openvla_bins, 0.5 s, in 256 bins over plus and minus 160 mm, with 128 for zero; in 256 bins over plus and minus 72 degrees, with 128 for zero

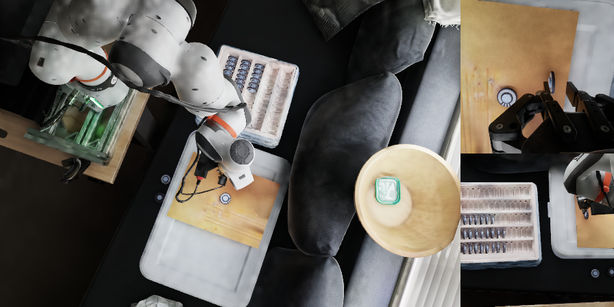R -25 56 1338, -16 17 97, 28 -94 21, 32. Camera 1200, 0 -22 -98

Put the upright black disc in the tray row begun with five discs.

128 128 128 128 128 128 94
